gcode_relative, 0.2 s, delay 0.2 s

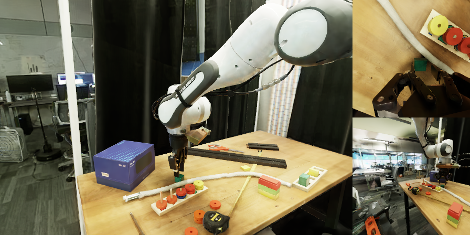R 665 -20 45, 0 0 -100, -38 93 0, 41. Camera 129 478 448, 72 -66 -24, -68 -73 -3

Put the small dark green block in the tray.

G91 G1 X0.6 Y0.4 Z-4.3 A0.0 B0.0 C0.0 S41.0
